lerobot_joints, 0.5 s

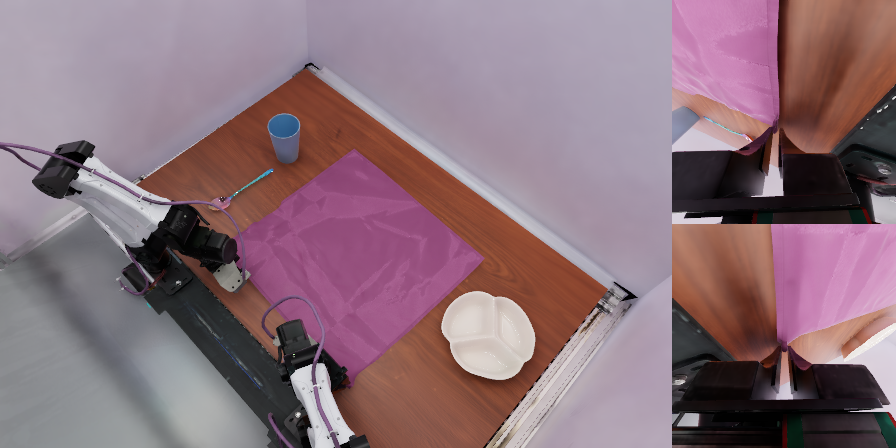R joints 65 55 23 -49 22 -24, 116 -236 23, 40 -4 -92, 92 -3 40, 8. L joints -63 60 25 -43 -21 31, 134 214 25, 40 -1 -92, -92 2 -40, 8. Camera -99 -430 1192, 36 36 -86, 71 -71 0
{"right_j1.pos": 65.4, "right_j2.pos": 55.0, "right_j3.pos": 22.7, "right_j4.pos": -49.0, "right_j5.pos": 22.4, "right_j6.pos": -24.3, "right_grip.pos": 9, "left_j1.pos": -62.7, "left_j2.pos": 60.3, "left_j3.pos": 25.1, "left_j4.pos": -43.0, "left_j5.pos": -20.7, "left_j6.pos": 31.4, "left_grip.pos": 9}

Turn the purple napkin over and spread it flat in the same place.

{"right_j1.pos": 65.0, "right_j2.pos": 55.1, "right_j3.pos": 22.7, "right_j4.pos": -48.6, "right_j5.pos": 22.3, "right_j6.pos": -24.9, "right_grip.pos": 30, "left_j1.pos": -62.7, "left_j2.pos": 60.3, "left_j3.pos": 25.1, "left_j4.pos": -42.8, "left_j5.pos": -20.9, "left_j6.pos": 31.6, "left_grip.pos": 30}
